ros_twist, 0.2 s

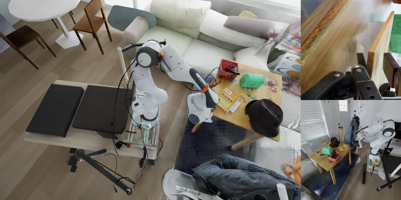R 479 119 574, 60 68 -43, 28 32 90, 25. Camera 68 -441 1499, -7 47 -88, 99 15 0

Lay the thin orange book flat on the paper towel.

twist: {linear: {x: -0.019, y: -0.019, z: 0.005}, angular: {x: 0.00, y: 0.00, z: 0.00}}
gripper: {position: 0.024}
